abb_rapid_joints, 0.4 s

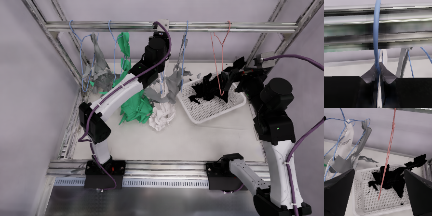R joints 10 47 75 -29 -4 0, 266 -251 458, 97 24 -1, 24 -97 -1, 88. L joints -43 105 108 -4 -38 -1, 468 21 424, 100 -8 -2, -8 -100 0, 4. Camera -178 4 957, 50 2 -87, 2 -100 -1
T_ROB_R: MoveAbsJ [9.5,47.1,75.3,-28.9,-4.4,-0.1], vmax, fine, tool0;
T_ROB_R: g_MoveTo 88.1;
T_ROB_L: MoveAbsJ [-42.8,104.6,107.9,-3.7,-37.6,-0.7], vmax, fine, tool0;
T_ROB_L: g_MoveTo 4.2;

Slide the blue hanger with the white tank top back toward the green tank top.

T_ROB_R: g_MoveTo 88.4;
T_ROB_L: MoveAbsJ [-37.8,97.5,101.4,-4.5,-35.9,-0.2], vmax, fine, tool0;
T_ROB_L: g_MoveTo 0.0;
